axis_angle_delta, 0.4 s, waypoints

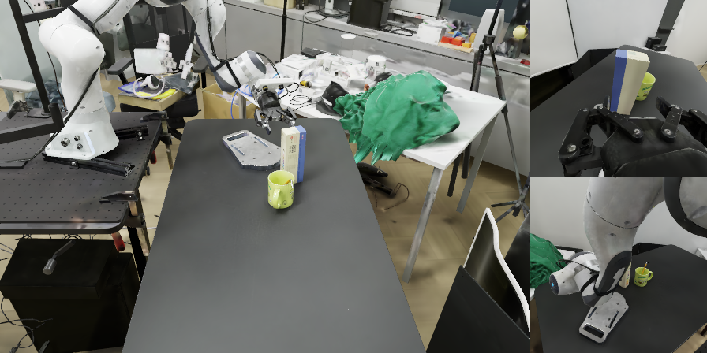R 617 90 156, 30 -87 -38, -92 -37 11, 88. Camera 517 -1199 876, 3 82 -58, 100 -3 0

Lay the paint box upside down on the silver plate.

position: 1.9 -1.2 0.4; rotation: -0.24 -0.78 -0.58 9.1; gripper: 8.7
